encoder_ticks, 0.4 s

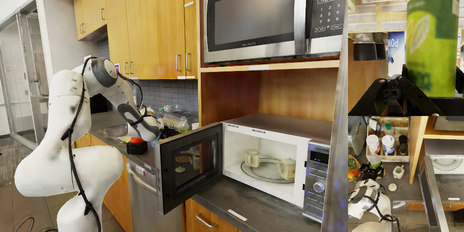R joints 61 34 -40 -108 -99 142 143, 731 206 157, 89 -39 -24, 40 92 2, 61. Camera -231 -559 504, 74 65 -19, 65 -76 -4
2741,2438,1596,824,916,3664,3679,61

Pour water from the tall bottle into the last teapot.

2730,2478,1604,846,894,3683,3698,22
